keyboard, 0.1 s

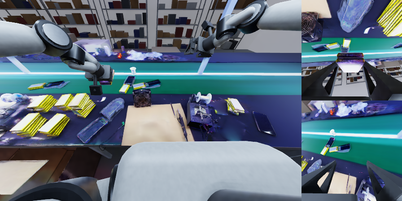R 238 164 533, -32 64 70, 95 23 23, 85. L -248 253 406, -13 82 56, -99 -9 -9, 60. Base. Camera 494, 0 72 70, 100 0 0

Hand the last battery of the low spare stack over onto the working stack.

R> a1 r1 L> a30 f4 s8 k2 l1 x41
